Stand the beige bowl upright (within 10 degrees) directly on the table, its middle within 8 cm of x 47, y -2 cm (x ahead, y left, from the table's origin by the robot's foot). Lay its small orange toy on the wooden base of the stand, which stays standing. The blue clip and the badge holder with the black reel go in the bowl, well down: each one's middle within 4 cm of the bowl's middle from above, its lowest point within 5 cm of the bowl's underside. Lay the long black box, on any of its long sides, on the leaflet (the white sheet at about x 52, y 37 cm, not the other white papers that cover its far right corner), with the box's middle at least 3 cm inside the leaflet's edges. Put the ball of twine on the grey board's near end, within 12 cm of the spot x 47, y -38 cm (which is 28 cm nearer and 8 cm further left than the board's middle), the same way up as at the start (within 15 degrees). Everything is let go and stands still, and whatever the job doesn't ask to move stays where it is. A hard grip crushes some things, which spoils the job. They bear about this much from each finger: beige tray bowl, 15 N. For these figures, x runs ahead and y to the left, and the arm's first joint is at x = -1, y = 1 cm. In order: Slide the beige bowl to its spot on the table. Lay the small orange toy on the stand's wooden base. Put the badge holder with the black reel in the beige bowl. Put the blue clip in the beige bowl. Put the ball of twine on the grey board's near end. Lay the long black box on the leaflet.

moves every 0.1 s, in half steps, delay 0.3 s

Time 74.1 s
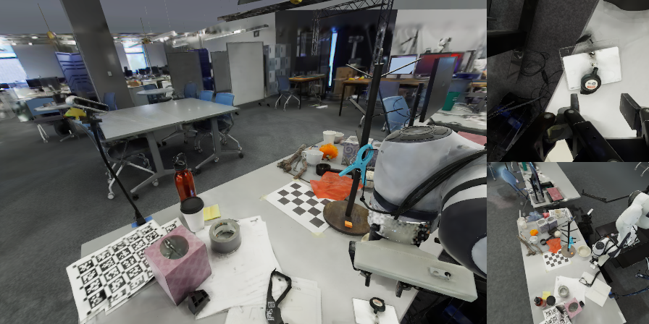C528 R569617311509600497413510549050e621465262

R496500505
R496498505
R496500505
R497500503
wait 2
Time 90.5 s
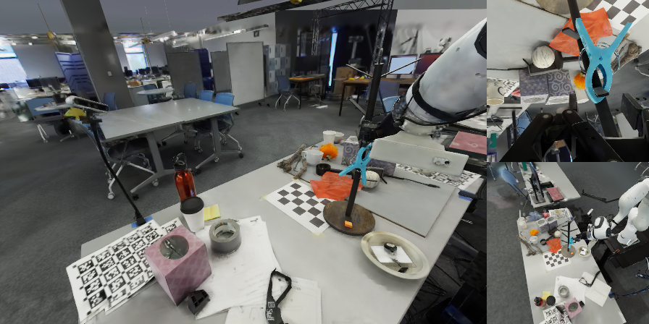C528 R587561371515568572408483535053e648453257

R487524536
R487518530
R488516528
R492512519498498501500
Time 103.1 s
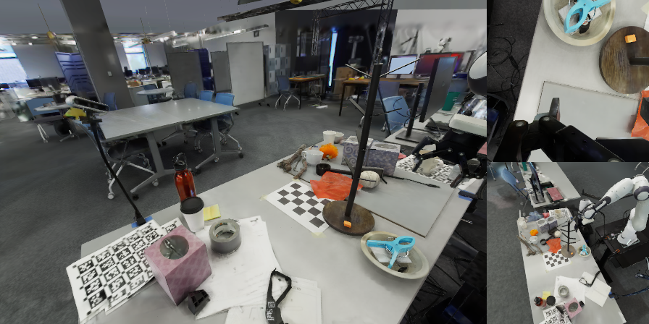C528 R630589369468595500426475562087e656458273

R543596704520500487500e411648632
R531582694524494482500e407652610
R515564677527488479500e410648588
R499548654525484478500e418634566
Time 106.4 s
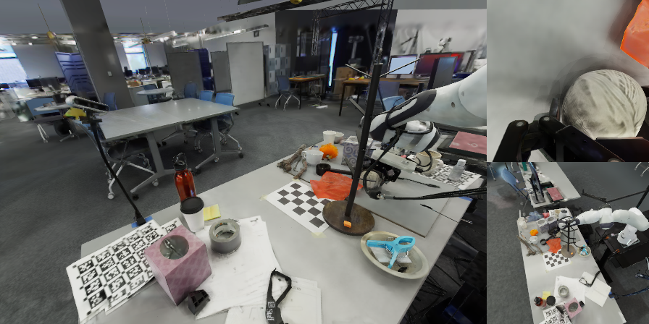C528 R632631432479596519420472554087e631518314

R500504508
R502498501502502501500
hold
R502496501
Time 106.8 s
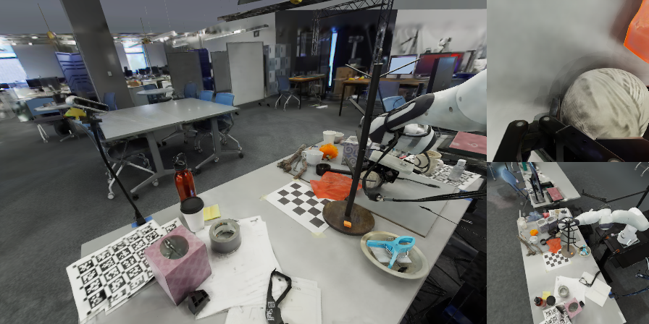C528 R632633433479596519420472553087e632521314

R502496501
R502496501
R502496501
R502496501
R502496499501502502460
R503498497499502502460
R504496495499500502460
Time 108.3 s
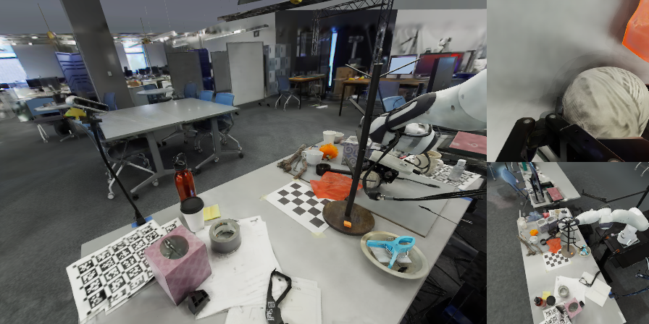C528 R632633433478596520421471554078e632520315

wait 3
R508476488
R516452475499498498490
R526428460
R535408452500500500490
R542420427
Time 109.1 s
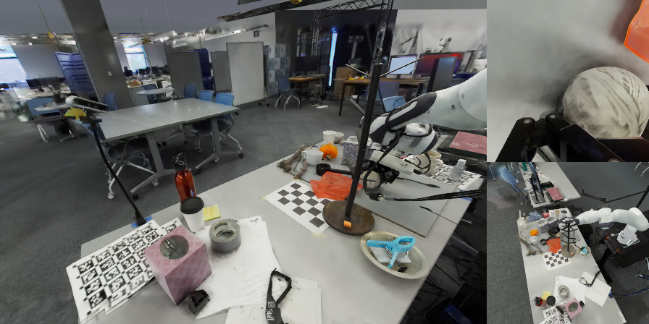C528 R632632432479596520421471554078e632518314

R548438406503500505490
R561464376
R567480355
R561500362502502507490
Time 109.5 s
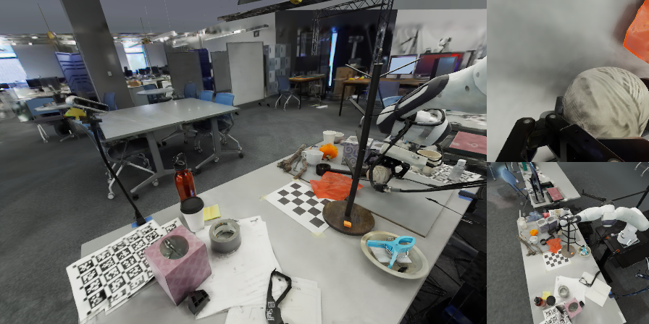C528 R637623427480596520420472553078e631507311

R550510379504504507490
R533526422505504506490
R524538459505504504490
R514536496508504502490
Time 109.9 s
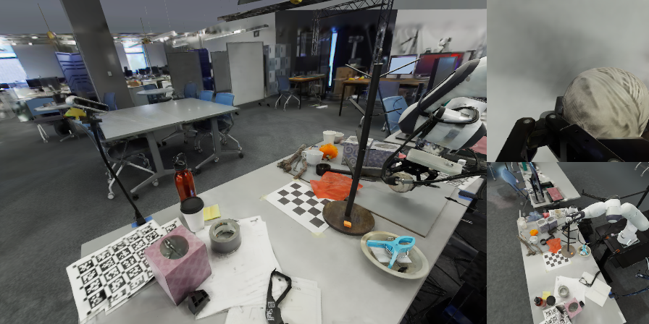C528 R648623408480596518420473553078e631494305

R510530522508504502490
R511522532508504502490
R512518537508504502490
R511514541510504503490
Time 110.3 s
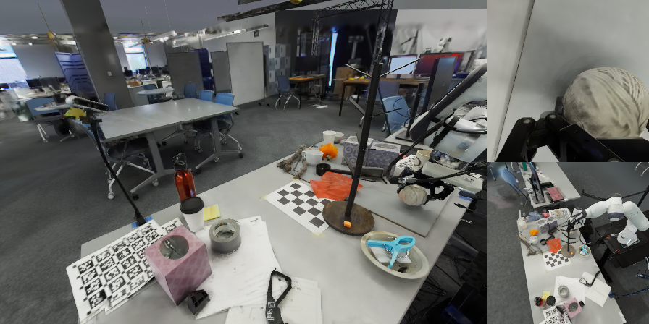C528 R650629396479596517420473553078e632491303

R510510543510504503490
R510502536508504502490
R510496530506504502490
R509494532506504502514
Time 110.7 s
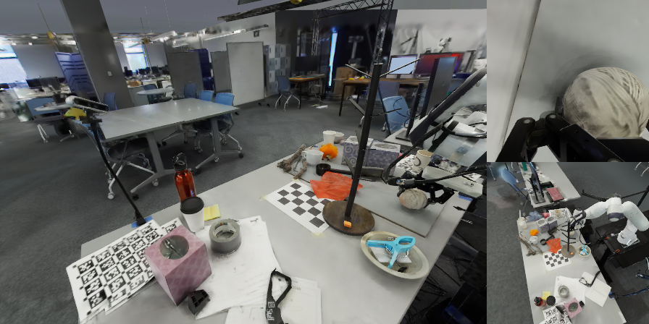C528 R650632395479596517419473553078e632492304

R509494532506504502509
R509494532506504502509
R509494532506504502505
R509494532506504502500
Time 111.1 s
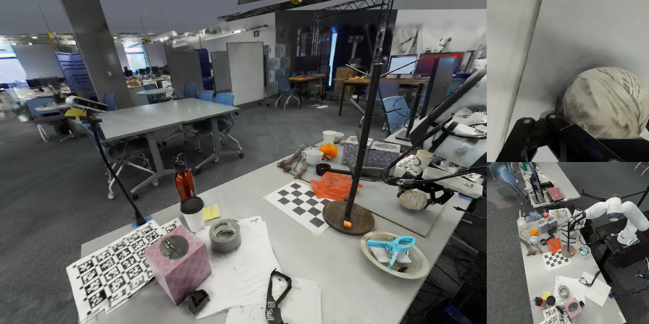C528 R651632395479596517419473553080e632492304

R510496530506504502500
R510500524504504501500
R506504516
R502508507
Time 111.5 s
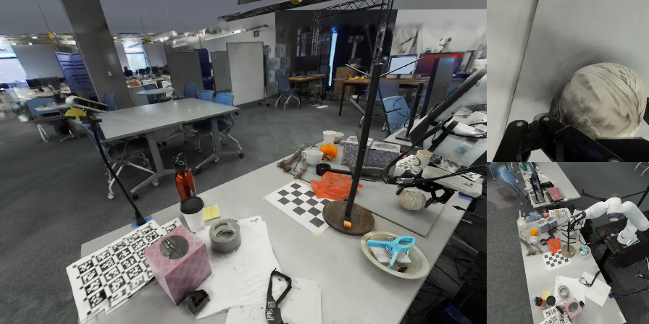C528 R651631397479596518420472553087e632492304

R499508502
R498506499
R504472487
R508440473496500501500
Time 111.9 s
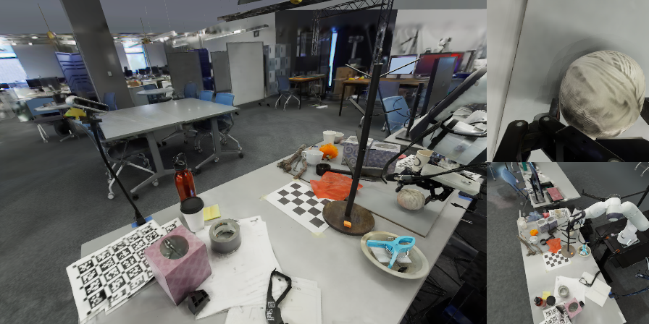C528 R652631399479596520421471554087e633493305

R515398463498500501493
R519364449495500503493
R512372443494500505486
R505394441494502505492
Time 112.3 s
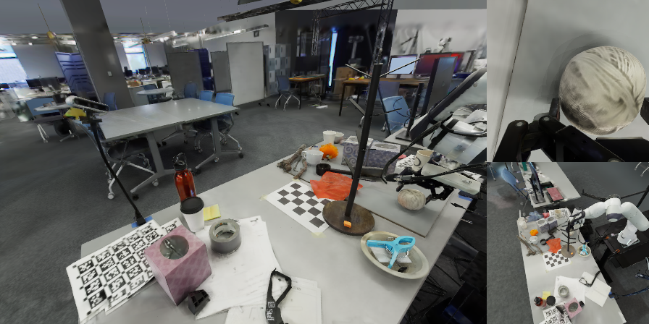C528 R654629400480596521420472553086e632492304

R498440449494502505493
R495476461495502503500
R493496467493500502500
R494500469494500500500
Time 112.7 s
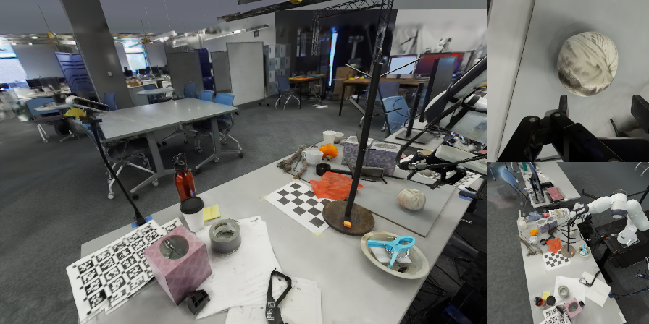C528 R657613399479595523420470553071e634483298

R494500471494500500500
R493498473494500500500
R493498473494500500500
R493498475494500500500
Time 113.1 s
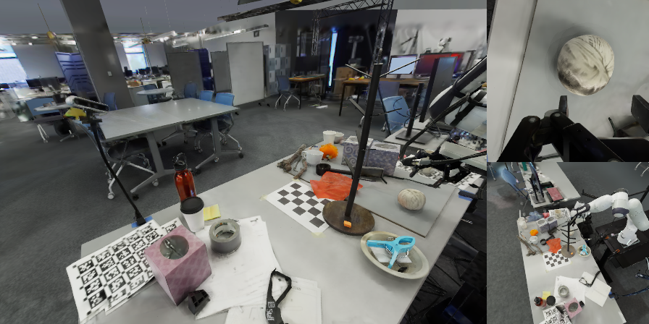C528 R657611398478595523421469553071e635481297

R494496477
R494492484
R495490488
R497492495
R499494498
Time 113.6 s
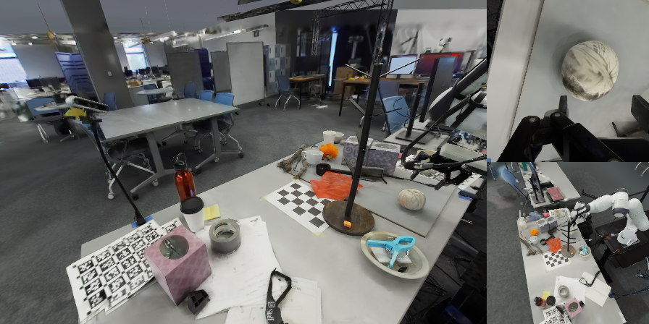C528 R657612396479596520421471553071e635480296

hold
hold
R501504502
R501504502
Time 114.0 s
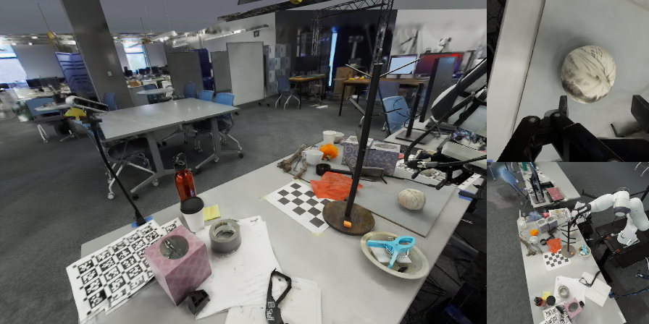C528 R656611395478595520421471554071e635479295

R503504503
R503504503
R503504503
R503504503
R503504503
R502504513502492494500e498508508
R503506538506474485500e493522517
R501508575511446470500e489542532
R494512621517416455500e484566549
R483520660523390442500e482592563
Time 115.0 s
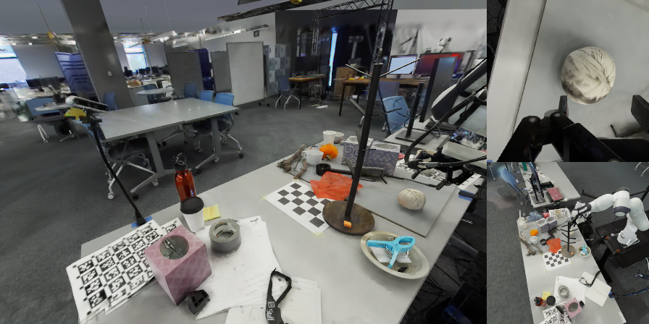C528 R656611394478596519420471552071e635479295

R469530685525372434500e481616574
R455538697525362428500e483632578
R443542696523360428500e490642578
R434540685522368431500e496644570
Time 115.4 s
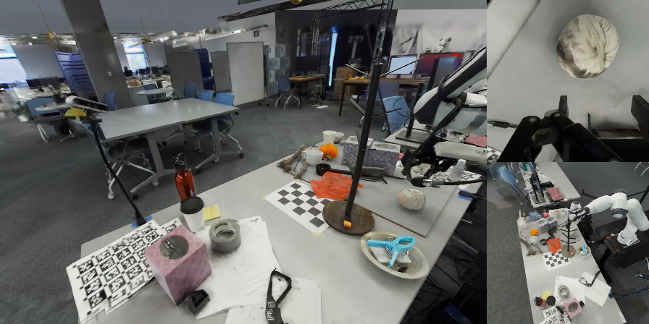C528 R654609408491597520402488513071e634484299

R431536663519382441500e503636561
R440530635516402451500e507618548
R456522602512428466500e508592536
R474516567510456480500e510564524
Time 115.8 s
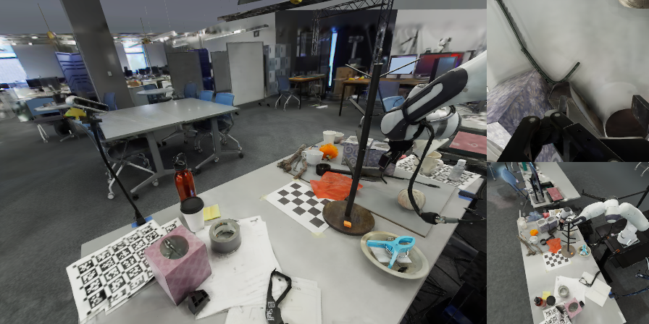C528 R645613432508595530417523449071e633499308

R487510544507476490500
R494506529504486495500
R492504521503490497500
R491504516502492499500
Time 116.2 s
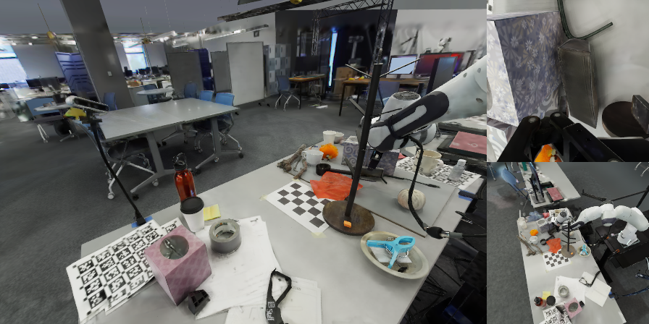C528 R639615444512591539443538427071e633510312

R490506514501492498500
R493508510501494498500
R496506507
R499504504
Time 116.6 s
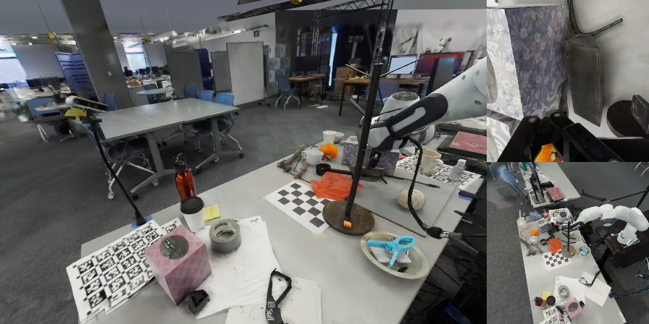C528 R639615446512591540446540426071e634511313

hold
hold
hold
hold
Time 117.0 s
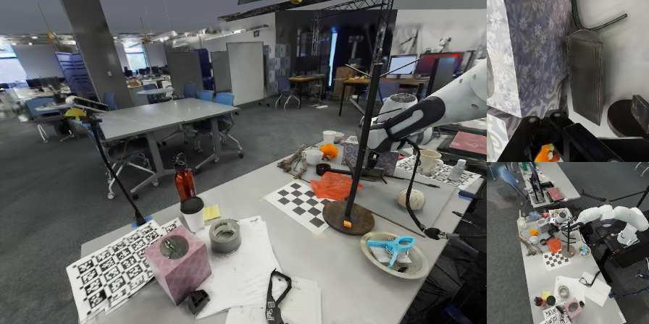C528 R638616447512591541448541425071e634513314

R499500496
R499500496
R499500496
R499500496
R499500496
R499500496
R501518511499496502494
R503534526501492502494
R510558538501492502491
R515578548501494502500
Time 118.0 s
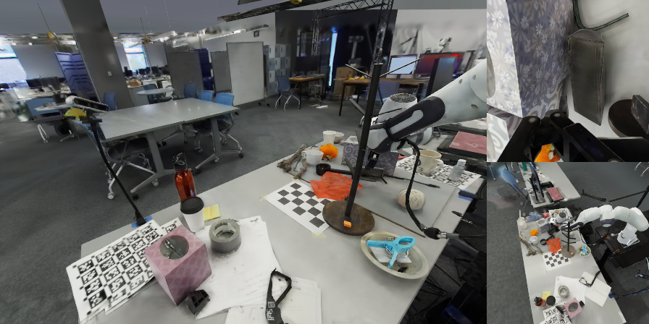C528 R639616448512591541449541424071e634514314

R516578546
R510570545502498499500
R503554540
R496538534
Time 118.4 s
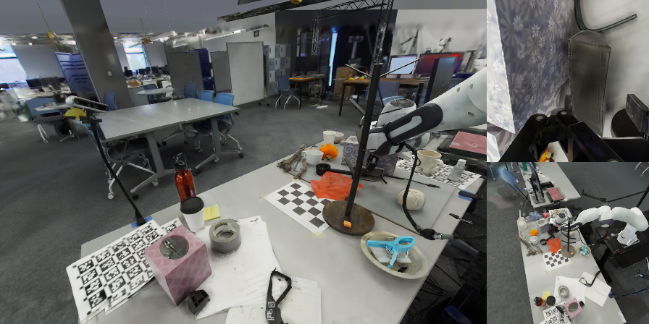C528 R640623450510591540450539423061e637520316

R495526530
R497518526
R498514520
R499512516
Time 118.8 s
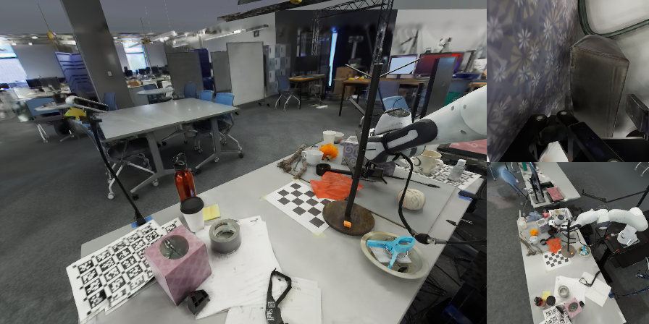C528 R642631454510591539452539422061e641532318

R501506511
R503504503
R504504501
R504504501
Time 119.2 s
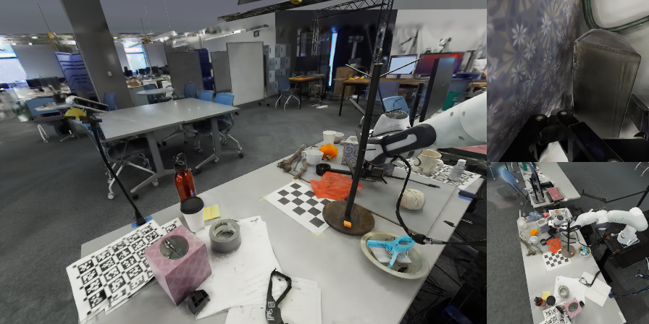C528 R641633456509591540452539422061e642536318

R504504501
R504504501
R504504501
R504504501
R504504501502502499460
R502504501502500499460
R502504501502500499460
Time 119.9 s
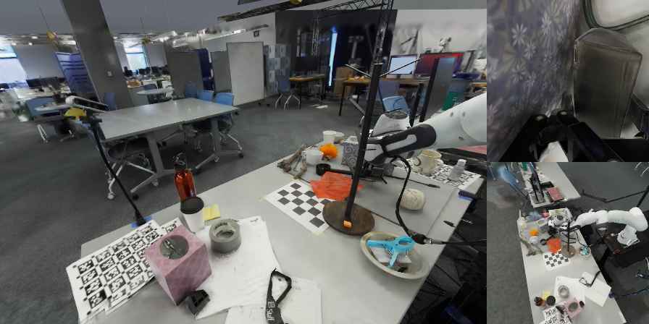C528 R641633456509591540451539422061e642537319

R502504499501500498460
R502504499501500498460
R502504499501500498460
R502504499
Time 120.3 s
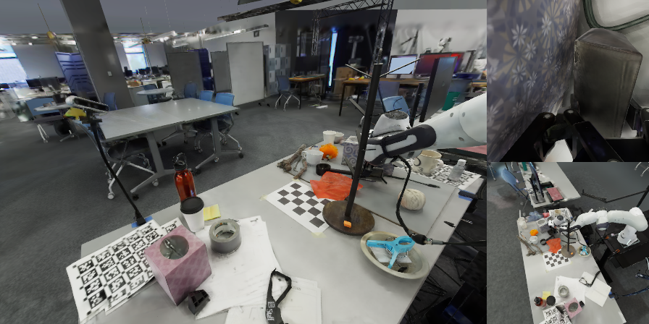C528 R641633456509591541451540423050e642537318

R501504496
R501504496
R501504496
R501504496
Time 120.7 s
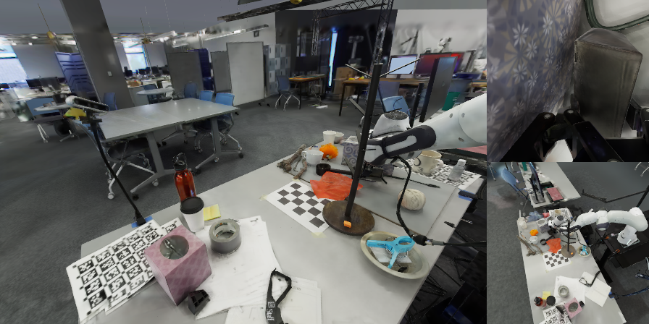C528 R641633456510591541451541423050e642537318

R501504496
R501504496
R501504496
R501504496
R501504496
R501504496
R501504496
R501504496
R501504496
R501504496
R501504496
R501504496
R500482485
R500462477
R500424465
R500386456
R496356449
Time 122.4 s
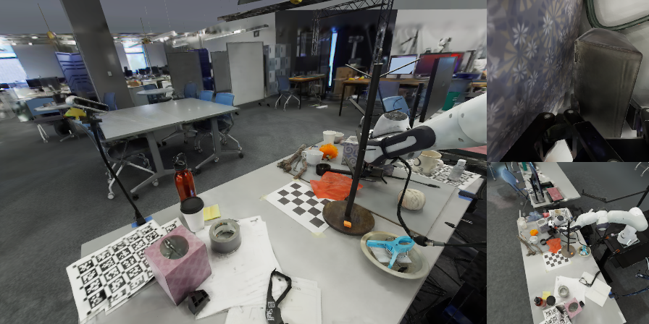C528 R641632456510590542451542423050e641535318

R495338440
R494354415493484504490
R494378392490472505490
R495404353488458505490
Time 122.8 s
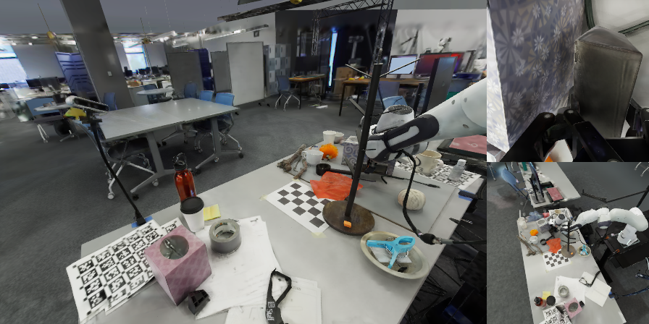C528 R643623453512590543451543424050e638523317

R493420323488448507490
R485424300486442506490
R478422289486438506490
R469416287486434506490
